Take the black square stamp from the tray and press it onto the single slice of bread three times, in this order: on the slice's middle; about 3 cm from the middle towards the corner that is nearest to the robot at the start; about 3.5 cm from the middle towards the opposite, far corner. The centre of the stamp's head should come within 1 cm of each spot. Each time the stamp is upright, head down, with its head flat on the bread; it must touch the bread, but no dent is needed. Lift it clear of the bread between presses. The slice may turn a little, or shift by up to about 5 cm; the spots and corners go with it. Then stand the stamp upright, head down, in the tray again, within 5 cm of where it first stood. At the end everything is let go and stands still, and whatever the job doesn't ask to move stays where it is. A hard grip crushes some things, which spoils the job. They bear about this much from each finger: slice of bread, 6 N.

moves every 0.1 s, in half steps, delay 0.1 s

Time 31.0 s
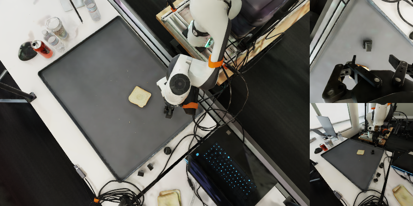C578 R516742297500600500481500402089e551607386

done
